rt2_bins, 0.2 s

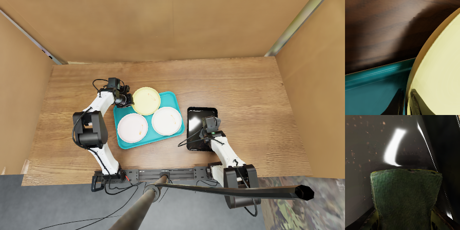R 226 -258 21, 32 -16 -93, -42 -91 1, 46. L 428 206 33, 19 -31 -93, 8 -94 33, 4. Camera 23 -49 940, 33 0 -94, -3 -100 -2

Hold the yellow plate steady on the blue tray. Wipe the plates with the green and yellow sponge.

0 128 128 132 128 128 128 179 128 128 128 128 128 128 255
